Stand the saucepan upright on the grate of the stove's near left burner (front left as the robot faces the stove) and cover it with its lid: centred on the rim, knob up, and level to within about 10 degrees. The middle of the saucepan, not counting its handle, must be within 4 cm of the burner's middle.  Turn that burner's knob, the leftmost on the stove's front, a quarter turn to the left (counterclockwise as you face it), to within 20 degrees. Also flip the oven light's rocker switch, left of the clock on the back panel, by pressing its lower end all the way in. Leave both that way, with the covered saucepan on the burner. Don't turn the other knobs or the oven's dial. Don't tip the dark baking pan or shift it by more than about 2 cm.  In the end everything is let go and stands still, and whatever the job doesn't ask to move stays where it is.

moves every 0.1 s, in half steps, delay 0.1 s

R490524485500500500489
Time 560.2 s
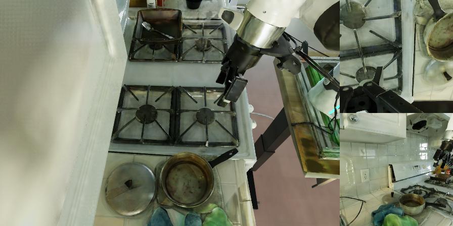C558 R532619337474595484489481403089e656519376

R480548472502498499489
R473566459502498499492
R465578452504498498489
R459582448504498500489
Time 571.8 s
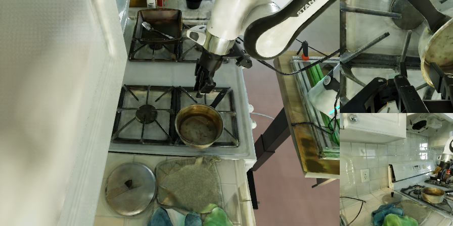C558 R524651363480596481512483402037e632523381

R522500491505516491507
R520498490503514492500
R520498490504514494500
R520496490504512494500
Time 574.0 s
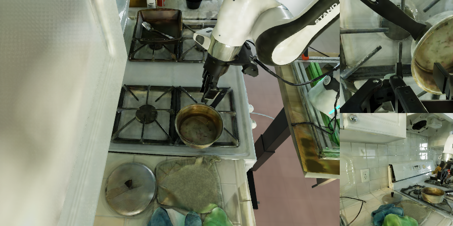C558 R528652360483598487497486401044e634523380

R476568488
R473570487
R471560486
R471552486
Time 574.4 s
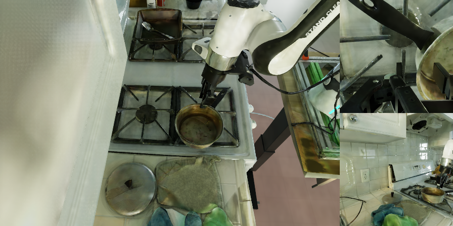C558 R528661359484598488495487401044e628525381

R471538486
R469526489
R472516490
R473512492
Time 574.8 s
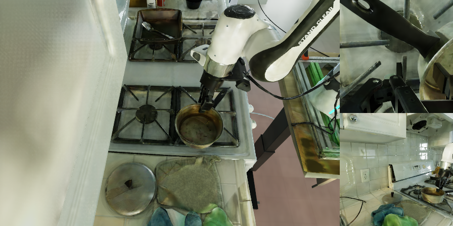C558 R527665359484598488495487401044e624527382

R475510491497502503460
R475508493497502503460
R475508493497502503460
R477508492497500503470
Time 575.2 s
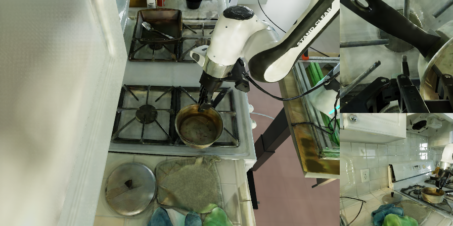C558 R527665359484598488495487401020e623527383

R477508492497500503480
R480508493497500503491
R488508496497500503494
R493508499498500501494
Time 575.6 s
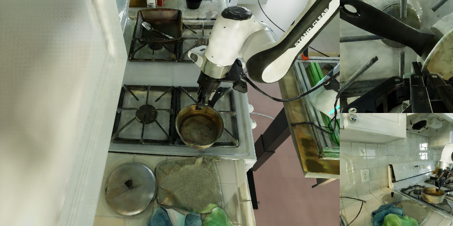C558 R524665358483598487495486401005e622528383

R497508499498500501494
R499508498
R500508500
R502508499
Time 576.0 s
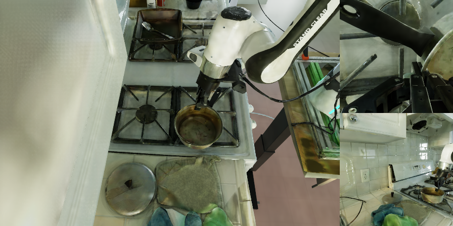C558 R524665358482598487495485401005e622528383

R502508499
R502480499
R502452499
R502452499
R504454500
R506458500
R509464501
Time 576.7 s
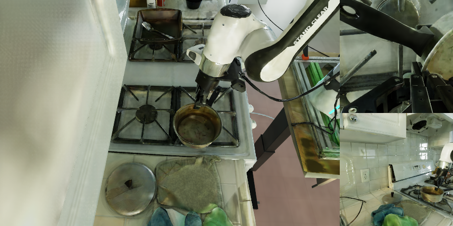C558 R523663358482597487494485401005e622527383

R511468500
R511468500
R509470501
R505478502
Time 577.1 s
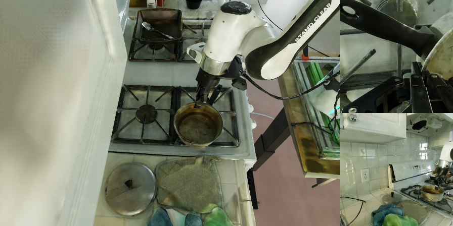C558 R523660357483597486494485401005e624527382

R505490502
R504500500
R504508500
R504508500
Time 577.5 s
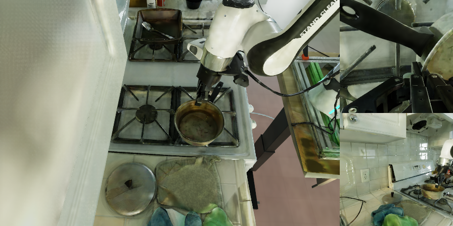C558 R524658358483597486495485401005e626526382

R503508501
R498504501
R496502500
R495502498
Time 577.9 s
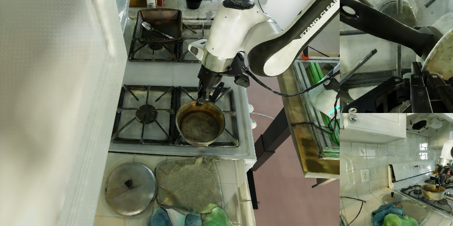C558 R524659358483598486495485401005e626526382

R495502498
R495502498
R495502498
R495502498
R495502498
R497502499
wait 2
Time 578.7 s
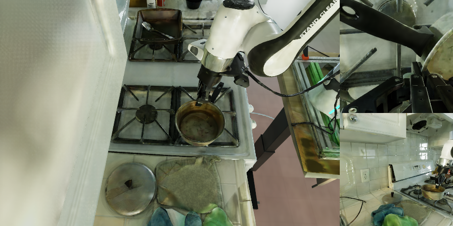C558 R524659358483597486495485401005e626526382

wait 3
R507500523500496500495
R516498545500490500495
R523498568500488500495
R533498581502486499495
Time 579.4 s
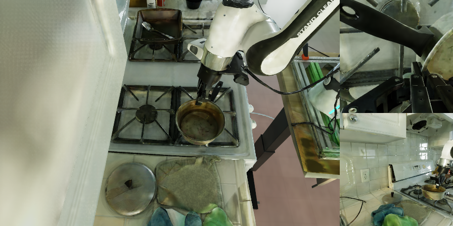C558 R524660362483597485498484401005e626526383

R538494584503486501495
R543490580503486501495
R544496571502488499495
R543502562504492498495
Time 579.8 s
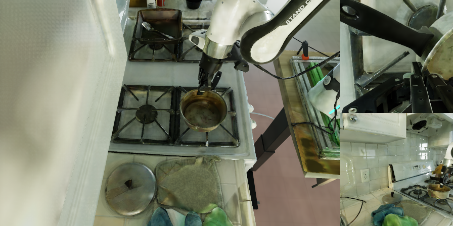C558 R527661374483597484505484401005e628525385

R534512542503494497495
R527518524
R517518510
R511518506
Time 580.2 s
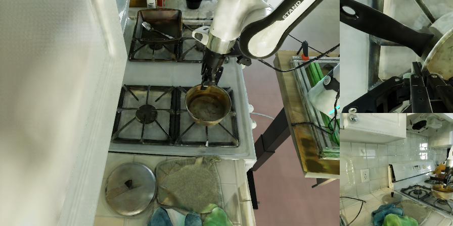C558 R531663378484597484508485401005e629525386

R507516506
R507514506
R505510507
R507508506
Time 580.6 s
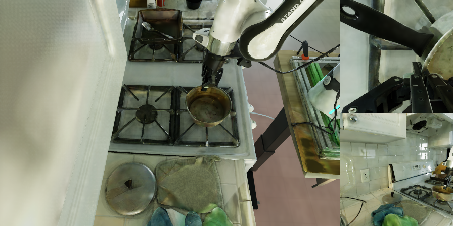C558 R531664378484597484508485401005e628525386

R507508506500500500540
R507508506500500500540
R507508506502500499538
R510510504502500499528
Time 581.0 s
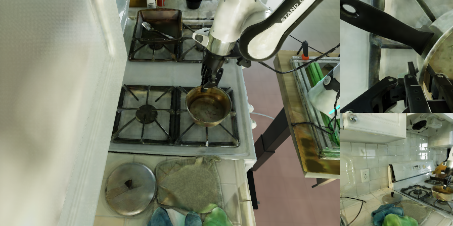C558 R530664379483597484508485401026e628525386

R510510504501500497518
R508508503501500497508
R505506502
R500502500
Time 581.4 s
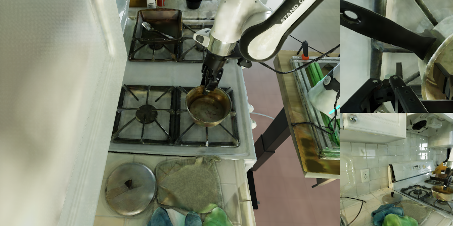C558 R532665379484597484507485401045e628525386

hold
hold
hold
hold
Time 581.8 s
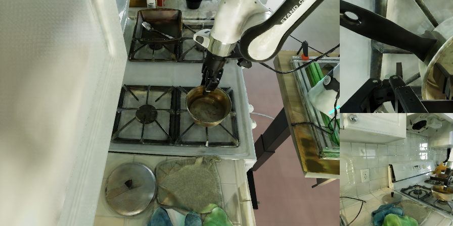C558 R532666379484598484508485401045e628525386

hold
R504466505
R510436509
R517404515
R522384517
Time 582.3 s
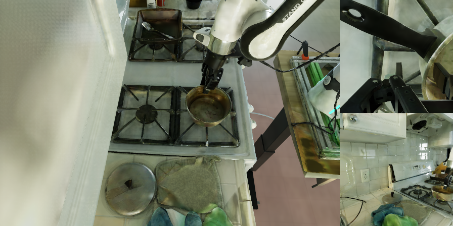C558 R532661380484598485508486401045e631524385

R521406513
R518438508
R518470501
R517490500
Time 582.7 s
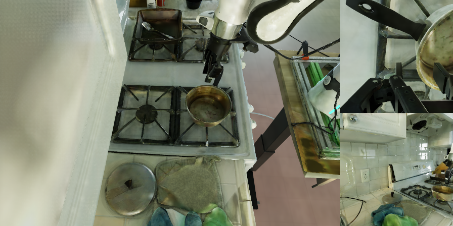C558 R533650382483598486507487401045e639521381

R513498501
R509500501
R504498498
R500496496
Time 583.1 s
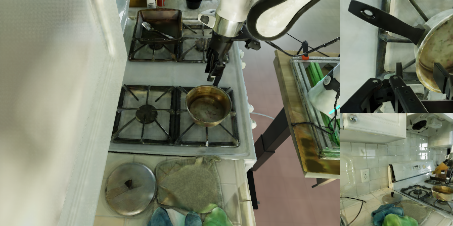C558 R534650382485598484507485401045e641521380

R500496496
R501496497
R500498500
hold
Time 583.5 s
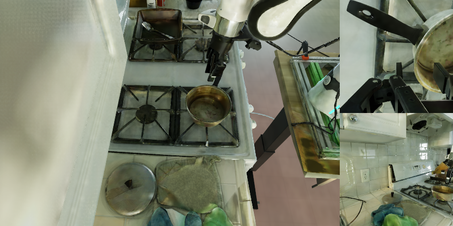C558 R534649382485598484508485401045e641521380

hold
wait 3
R483502474501498502500
R464502450502496504500
R449504428501494508500
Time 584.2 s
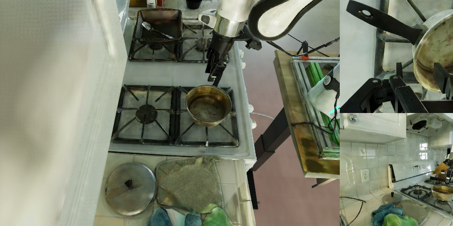C558 R534649380485598484509485401045e641521380

R447504439501496508500
R438508437503494507500
R430510435503494507500
R422510424501494508500
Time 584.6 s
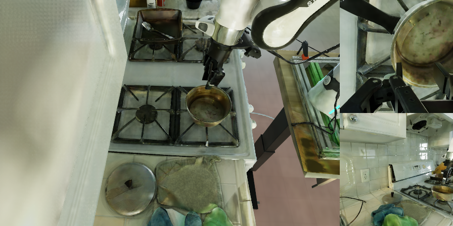C558 R529649370483597485513487402045e638522379

R431512437500496506500
R430512434500496506505
R426512431501494508505
R420512420500494511500
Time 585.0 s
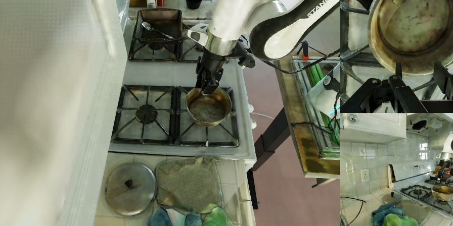C558 R523649361481597486517489402050e633523380

R433512432499496509500
R433514430499496507500
R429514427501494508500
R421514418501494508500
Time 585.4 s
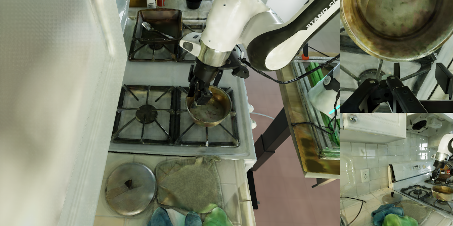C558 R516649351479597486521490403050e627525381

R432516433499496507500
R429520432499496507500
R426522431499494509500
R421522422502494510500
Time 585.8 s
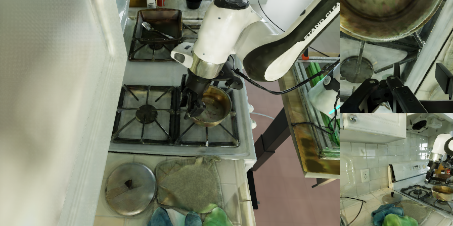C558 R509649341477596485525491404050e621528380

R432522435501494508500
R431522431501494508500
R427524428501494508500
R422524420501494508500
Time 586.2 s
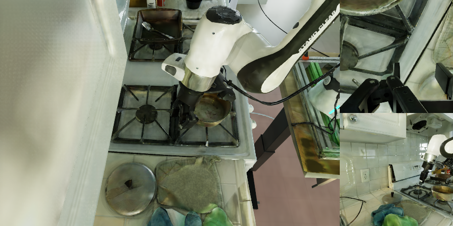C558 R503649332474596485529493405050e614532379

R434526434501496508500
R433528430502494506500
R430530429503494507500
R424530421503494507500
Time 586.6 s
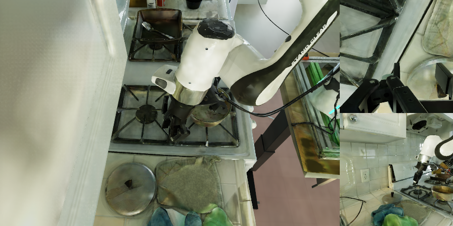C558 R495650322472595484533494406050e608537376

R437530435504496505500
R438532432504494505505
R435532429507494506505
R430532425507494506500
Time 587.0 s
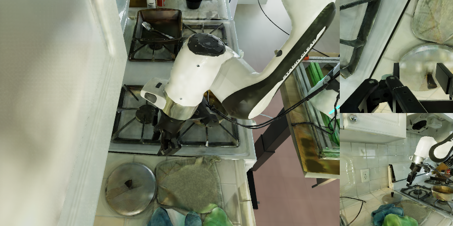C558 R489651313470594483537495407055e602542372

R439532434507496506500
R443534439504496505500
R447534448504496505500
R451532453506496504500
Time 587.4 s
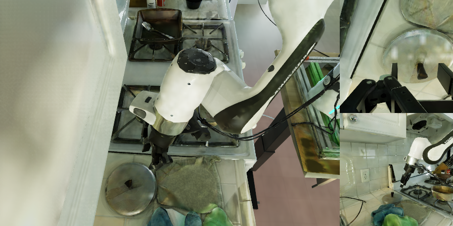C558 R483652304468593482539496408055e598548368

R455530458506496504500
R461530462506498504500
R467528466506498504500
R469528472506498504500
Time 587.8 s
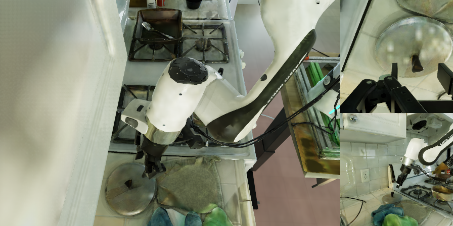C558 R479653299468593482541496409055e595552366

R472528475506498504500
R473528476508498503500
R475528476508498503500
R478528479508498503500
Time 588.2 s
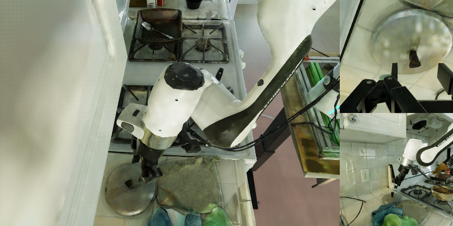C558 R477653297467593482542497409055e594554365

R482528482506498504500
R484528487505500502500
R487526490505500502500
R487526490505500502500
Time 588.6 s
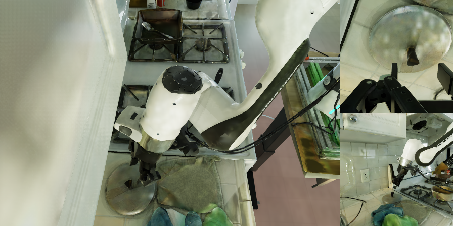C558 R476653296467593482542497409055e593555364

R490526491505500502500
R490524491
R493516492
R494506496
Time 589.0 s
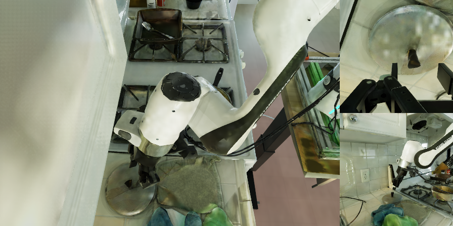C558 R475657295466593484543500409055e592557362

R496500500
R499496503
R502496504
R503498503
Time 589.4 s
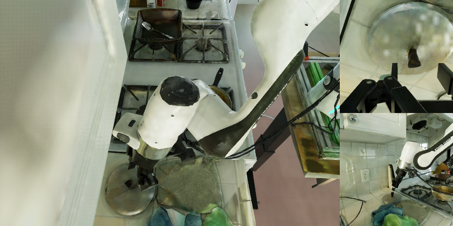C558 R474657294466593484542500409055e591558362

R505498502
R505498502
R505498502
R505498502
R505498502
R505498502
R505498502
R505498502
R505498502
R505498502
R505498502
R504500500
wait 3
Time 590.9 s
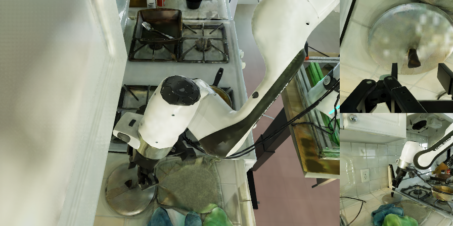C558 R474657295466593484542500409055e592558362

hold
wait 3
R475512486500500500494
R451526475500500500494
R436532466
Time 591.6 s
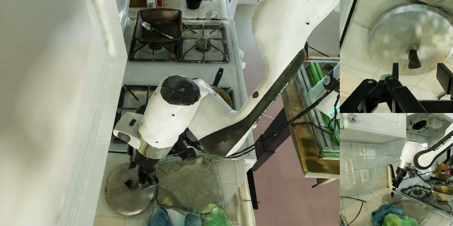C558 R474657295467593485542500409048e591559361

R443546465
R456556471
R468560481
R472556485
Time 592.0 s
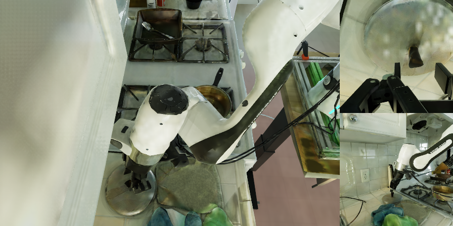C558 R470663292468593484541499409049e588565360

R473544487502496504500
R471534488502496506500
R471524488500496506500
R473518487501496508500
